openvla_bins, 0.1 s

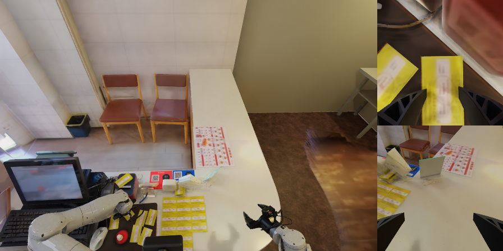R 329 439 952, -33 -15 93, 91 -30 28, 89. L -383 538 1148, -16 58 80, 67 -53 52, 51. Camera 1217, 1 -70 -72

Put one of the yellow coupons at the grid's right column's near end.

128 128 128 128 128 128 253 129 123 123 128 129 129 132
